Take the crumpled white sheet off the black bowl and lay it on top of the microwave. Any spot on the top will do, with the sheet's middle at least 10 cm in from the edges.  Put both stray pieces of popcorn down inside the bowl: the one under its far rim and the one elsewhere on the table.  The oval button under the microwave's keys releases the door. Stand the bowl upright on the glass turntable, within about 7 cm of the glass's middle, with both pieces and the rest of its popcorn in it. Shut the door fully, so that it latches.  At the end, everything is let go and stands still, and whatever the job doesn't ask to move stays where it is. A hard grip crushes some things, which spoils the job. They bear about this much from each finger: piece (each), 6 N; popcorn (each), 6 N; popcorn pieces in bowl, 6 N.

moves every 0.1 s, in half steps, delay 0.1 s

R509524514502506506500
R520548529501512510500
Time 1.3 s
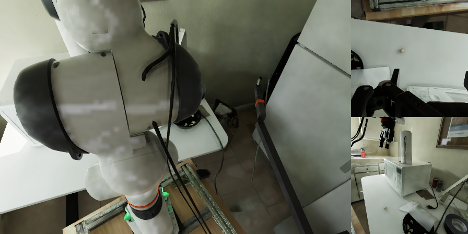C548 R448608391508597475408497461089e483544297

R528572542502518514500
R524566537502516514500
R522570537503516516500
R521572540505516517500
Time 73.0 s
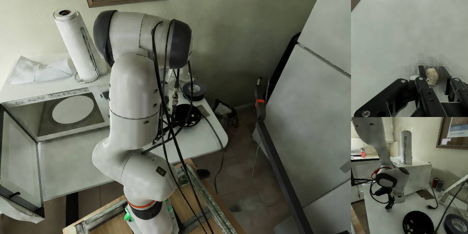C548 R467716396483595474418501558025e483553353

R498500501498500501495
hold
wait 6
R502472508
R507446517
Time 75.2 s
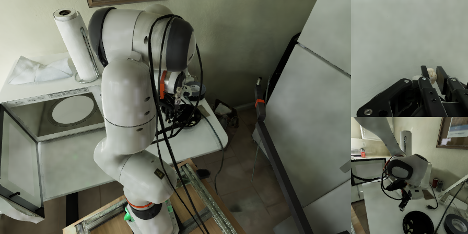C548 R490696418486597482422500562018e484550346

R579526559505504496500
R580542561505504496500
R578552562505506494500
R573562561505506494500
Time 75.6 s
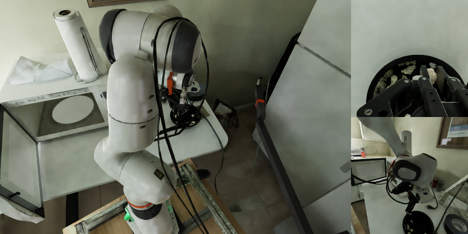C548 R499695425488598485423500564018e487551348

R566564559506506494500
R556562554507506496500
R548556546507508496500
R536544535505506496500e516532539
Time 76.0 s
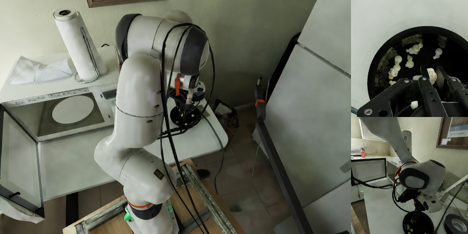C548 R509702432489599487424500565018e493557355

R529542527505506494500e513530534
R524540522503504495500
R517540522
R519540519
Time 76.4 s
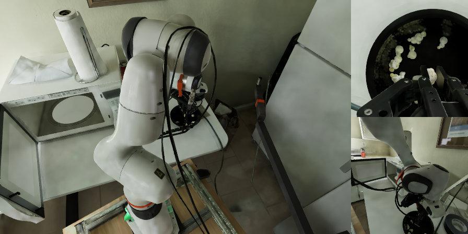C548 R512705435490599488425500566018e495560359

R520540519
R520540517
R520540517
R519536515
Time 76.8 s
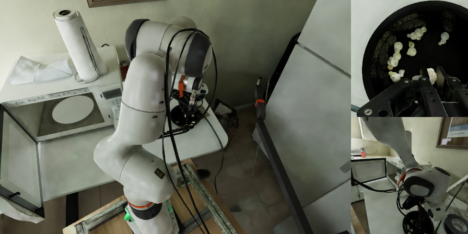C548 R513707436489599488425500567018e496562361

R516532512
R514526510
R513524508505502496500
R513522508505502494500
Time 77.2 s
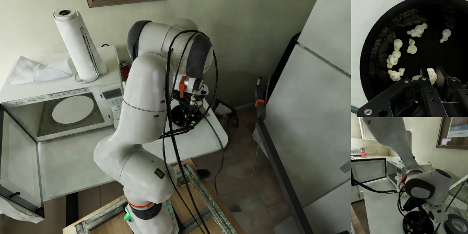C548 R514709437489599488426500567018e496563362

R513522507
R509520501
R504514501
R500506500
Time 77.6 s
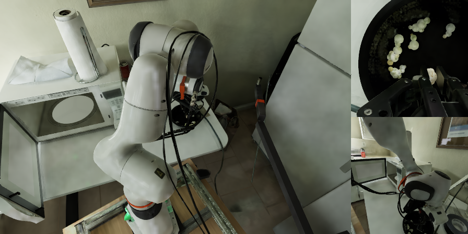C548 R515711438491599490426500567018e497564363

hold
R500496500
R500496500
R501496497
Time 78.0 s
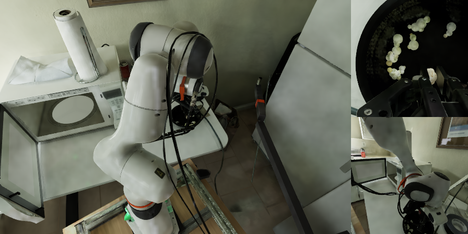C548 R515712438491599490426500567018e497565363

R501496497
R499496498
R499496498
R499496498
R499496498
R499496498500500500520
R499496498500500500520
R499496498500500500517
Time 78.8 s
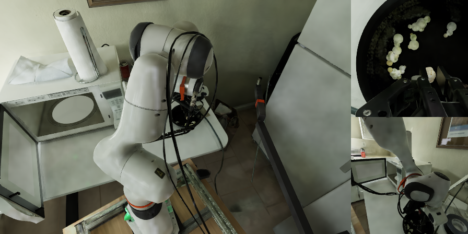C548 R515712438492599490426500567026e497565363

R499496498498500501507
hold
hold
hold
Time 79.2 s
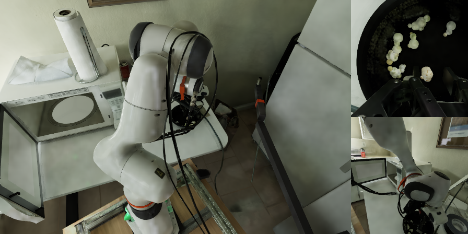C548 R515712438492599491426500567039e497565363

hold
hold
hold
hold
R489462512499498498500
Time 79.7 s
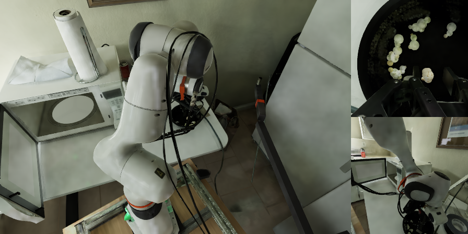C548 R515712438491599490426501567039e497564363

R478424524499498496500
R455416537498494486500
R436424543497492478500
R426446540497492476500
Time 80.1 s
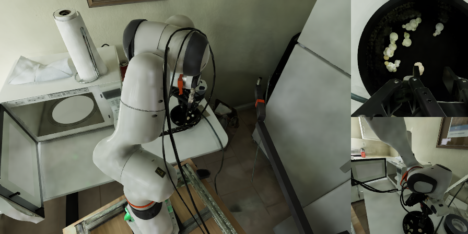C548 R512703441495599489425504566039e493562361

R422466539496492474500
R428478539494490473500
R439484538494492473500
R463508528496494480500
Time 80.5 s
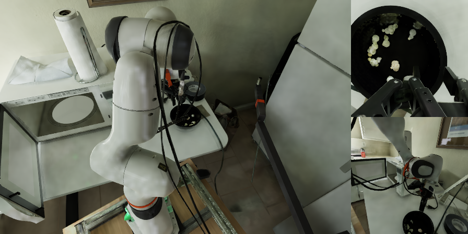C548 R499696446510599486423516562039e484559361

R485534519498496488500
R504542511
R515552508
R514552510
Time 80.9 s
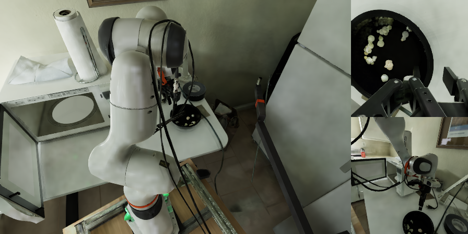C548 R495696448517597485423523560039e481559363

R509552514
R502544518
R500540519
R500538519
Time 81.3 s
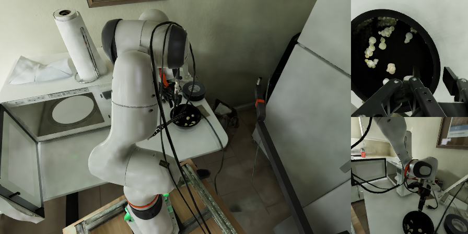C548 R497701446518597483424525560039e482561365

R502540518
R502542518
R501542516
R499538517
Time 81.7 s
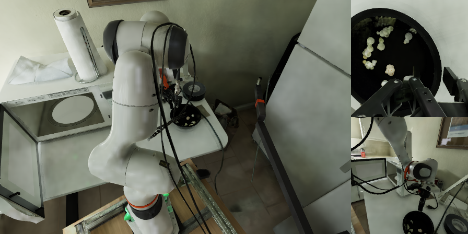C548 R497703446518597483424525560039e482562366

R500532519
R498526520
R498524520
R498522520
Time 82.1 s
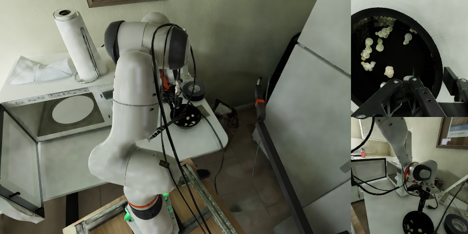C548 R497705446518597483424525560039e482563367

R498522520
R498520515
R499516511
R500508506
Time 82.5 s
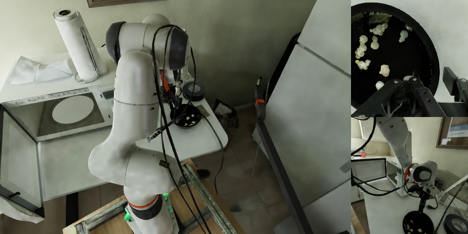C548 R497707448517597485423523560039e482564368

hold
hold
R500496500
R499496498
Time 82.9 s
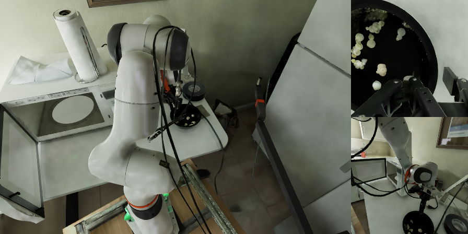C548 R497708449517597485423523560039e483565369

R501496496
R501498496
R501498496
R501498496
R501498496
R501498496
R499498496500500500462
R499498496500500500462
R499498496500500500465
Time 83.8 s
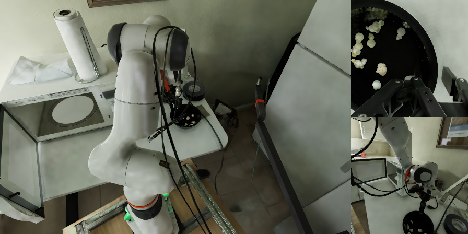C548 R497708449517597486423522560030e483565369

R499498496500500500476
R499498496500500500486
R499498496500500500488
R499498496500500500488
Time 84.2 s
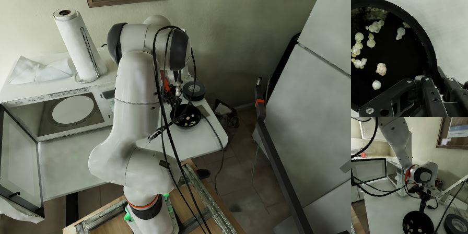C548 R497708449517597485423523560013e483565369

R499498496500500500488
R499498496
hold
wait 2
R502482499
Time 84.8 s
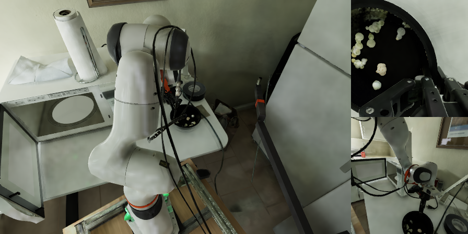C548 R497708448517597485423523560013e483565368

R503466495
R507464475
R512468457
R512478452
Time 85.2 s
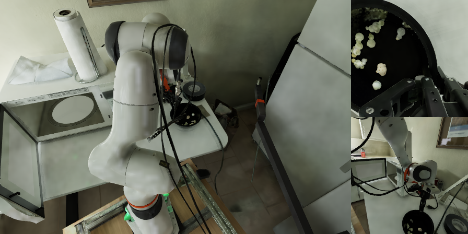C548 R497705447518597486423522560013e482563366

R513494454
R512504463
R509510470
R510512478
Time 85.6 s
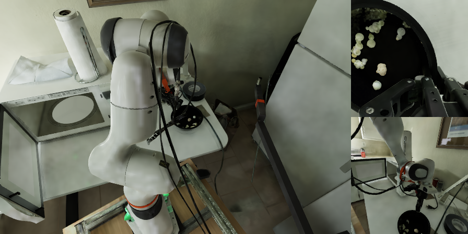C548 R499703441518597485424523560013e482560363

R508514487
R508514493
R508516498
R506518500
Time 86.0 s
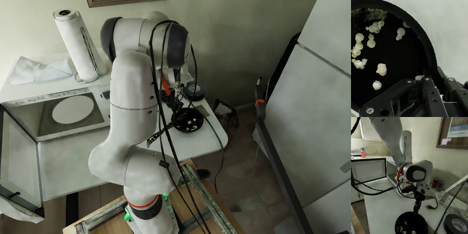C548 R499705438518597485424523560013e482559362

R508518504
R506514506
R507512508
R505512509
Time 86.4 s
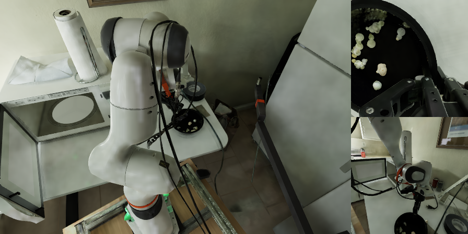C548 R499706437518597485423523560013e482559362

R505512509
R505512509
R505512509
R504510507
R502506508
R499502509
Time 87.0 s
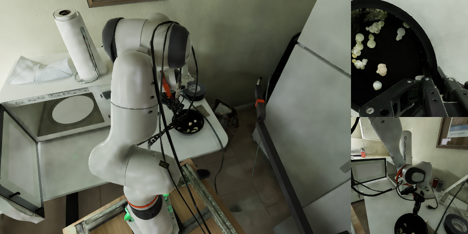C548 R500707437518597486423523560013e483560363

R497500509
R496498508
R499498503
hold
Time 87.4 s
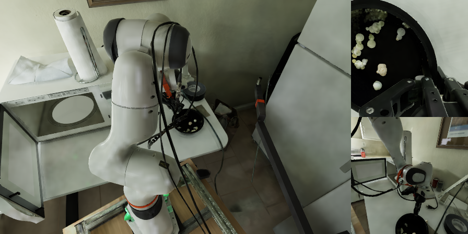C548 R500708438517598486423522560013e483560363

R501500496
R501500496
R501500496
R501498496
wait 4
R499498498498500501526
R499498498498500501526
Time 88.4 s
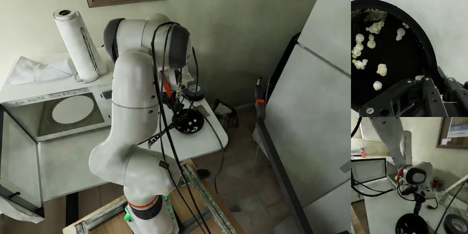C548 R500708438517597486423522560013e483561363

R500498500500500500526
R500498500500500500515
R499498503500500500506
R499498503
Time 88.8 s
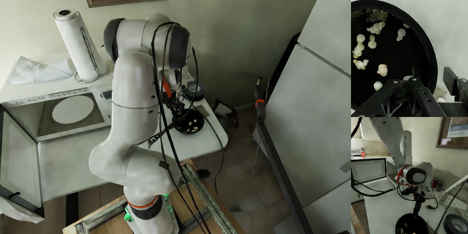C548 R500708438517597485423523560039e483561363

R498500501
R500500500
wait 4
R495474504
R490450507
R494436523498496507500
R501430535496492514500
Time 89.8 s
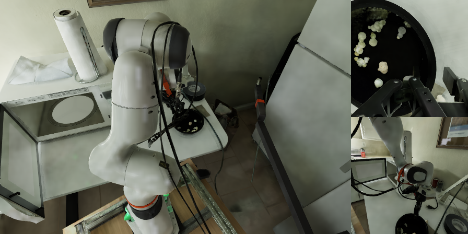C548 R500705439518597485423523559039e483560363

R516450552493488523500
R530474562488484529500
R528502577485480534500
R518526586487480533500
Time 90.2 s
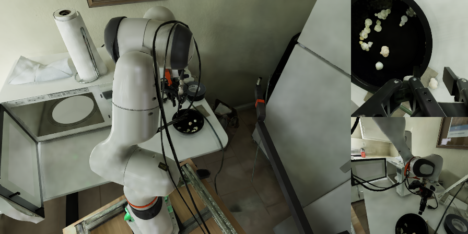C548 R501696444511598482418519554039e484559361

R507538582491484530500
R492544576493486525500
R483542566494490521500
R480534558497492516500
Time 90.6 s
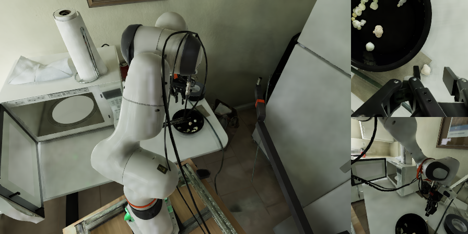C548 R504698455499597476410509543039e491569370

R482528550498494513500
R486522542499496511500
R490520535499498511500
R491518530499498509500
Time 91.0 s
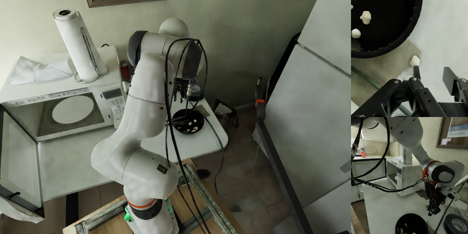C548 R502701461494597475408505539039e493575375

R490518528499498509500
R489518526499498509500
R491518524499498509500
R493516519500500506500
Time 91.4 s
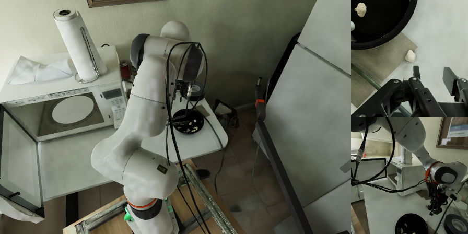C548 R501702464492596474407503537039e493578377

R494514514
R495512510
R494510506
R495510504
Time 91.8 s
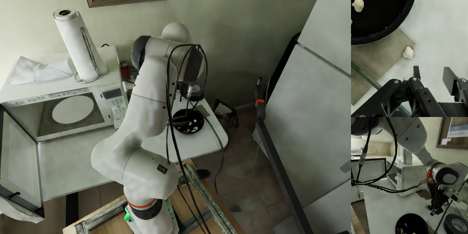C548 R501703465491596474407502537039e494580378

R497508503
R499506503
R499504503
hold
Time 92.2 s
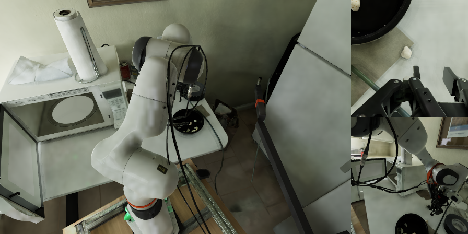C548 R501704465490596474407501537039e494581378

hold
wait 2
R504502492500484500500
R508506485500468500500
R514510479499454498500
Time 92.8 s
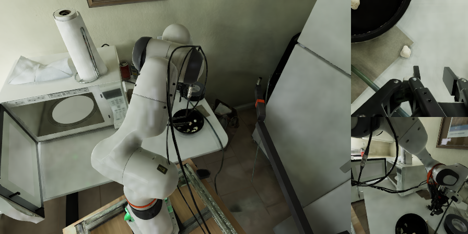C548 R500704466490596474406499534039e494582379

R519512473499446496500
R520514469499444496500
R519514467499442496500
R519512467501442496500
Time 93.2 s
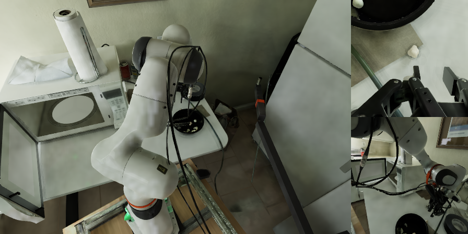C548 R502706463496596471400498510039e494582379

R520510469503442495500
R520510469505442496500
R520508469505442496500
R519512467505452496500
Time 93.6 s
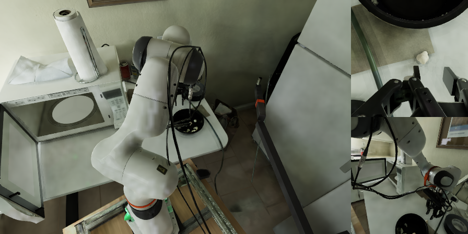C548 R504709460503595470402498482039e494581378

R516516470505464494500
R513516473505474494500
R510512478505480496500
R509508482507486496500
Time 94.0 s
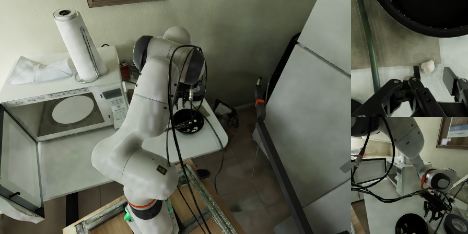C548 R505712457508595471406497466039e495581378

R510508486507490496500
R510510486506494494500
R508510487505494494500
R509512489505496494500
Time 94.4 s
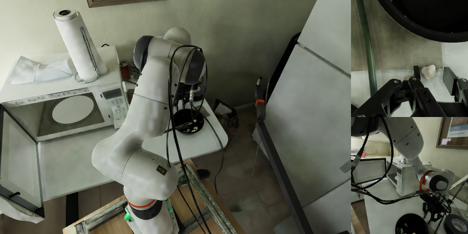C548 R506715456508596472407497463039e495581378

R510510491506496494500
R511508495506496494494
R511506495506496494494
R510504497506496494495
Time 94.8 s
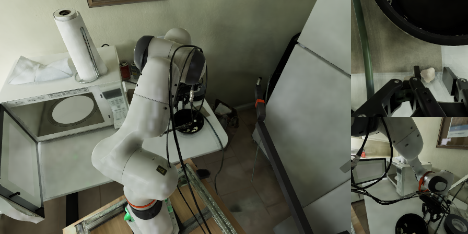C548 R506716455508596472407497462035e496581378

R510504497506496494500
R510502497505498494500
R509500495505498494500
R506496494
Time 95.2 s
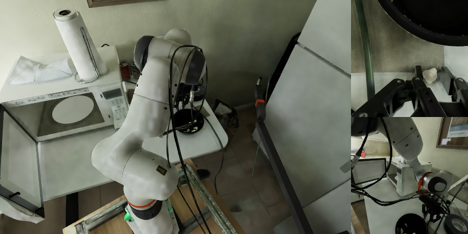C548 R506717455510596473408498461032e496581378

R505494494
R501494496
R499494496
R498496501500502500494
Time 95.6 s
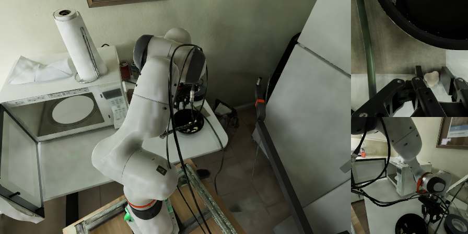C548 R507717455511596475408500460032e496580377

R499498503500500500494
R499500503500500500495
hold
hold
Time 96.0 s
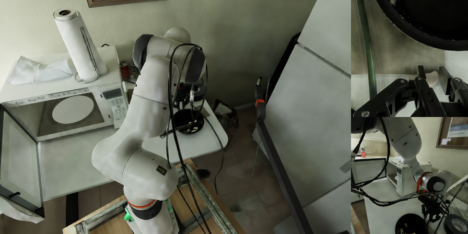C548 R507716454511596475408501461026e495579377

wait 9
R499500503498500501494
R499500503498500501494
R499500503498500501495
hold
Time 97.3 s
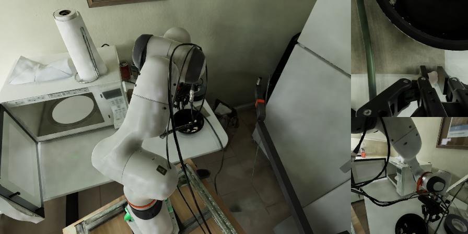C548 R507716454512596475408501461020e495579377

hold
hold
hold
hold
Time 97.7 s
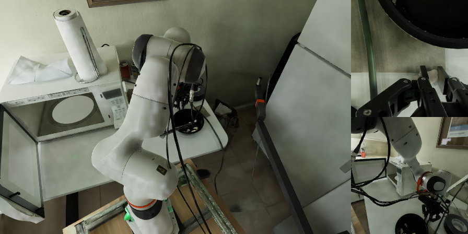C548 R507716455512596475408501461020e495579377

hold
hold
R496470508
R493436517
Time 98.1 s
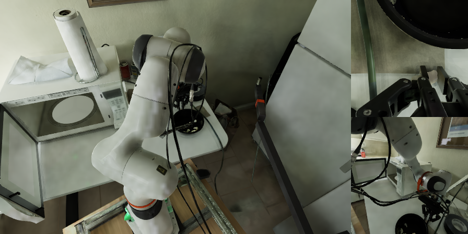C548 R507716455511596474408500461020e495579377

R492400496501502502500
R490372469
R502386432500500500500
R512410404500500500500
